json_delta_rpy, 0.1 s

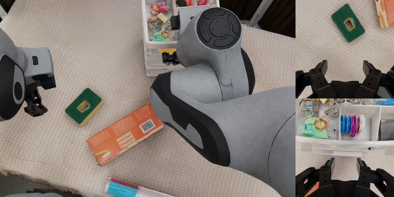R 493 -36 179, 31 10 -94, 33 -94 1, 44. L 310 324 153, 1 0 -100, -88 -47 -1, 71. Camera 131 -15 843, 33 7 -94, 22 -98 0

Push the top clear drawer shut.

{"right": {"position": {"x": 3.0, "y": 0.7, "z": 0.4}, "rotation": {"roll": 0.0, "pitch": 0.1, "yaw": 0.0}}, "left": {"position": {"x": -0.2, "y": -0.1, "z": -0.4}, "grip": 0.82}}
